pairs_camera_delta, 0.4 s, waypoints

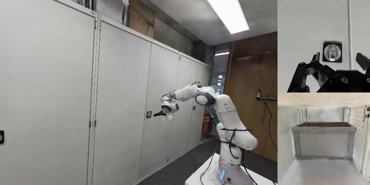R 226 297 1284, -51 44 73, -81 2 -58, 88. Camera 854, 9 -99 -8

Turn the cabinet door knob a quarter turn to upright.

position x=+0 y=-1 z=+0 rotation rx=+0.0 ry=+0.0 rz=+0.1
